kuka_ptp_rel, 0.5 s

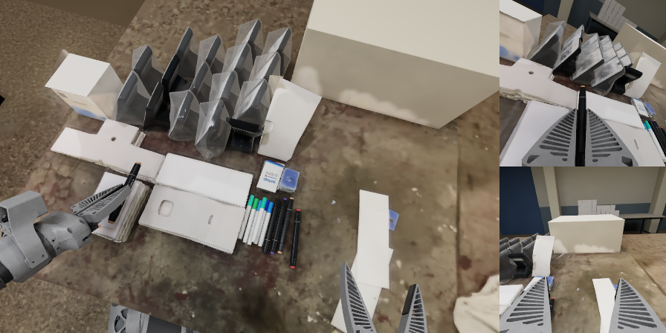R joints -145 -6 38 -160 47 -20 -15, 329 -458 224, 87 -32 -37, -36 -93 -4, 119. L joints 71 27 4 -123 -71 61 21, 559 60 118, 66 -51 -56, -32 -86 41, 14. Camera 386 -205 710, 34 -7 -94, -8 -100 5

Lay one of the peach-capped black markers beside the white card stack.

L: PTP_REL {A1 2.14, A2 7.18, A3 -7.80, A4 6.28, A5 -1.41, A6 -1.32, A7 -13.16}
L: GRIP(0.0)
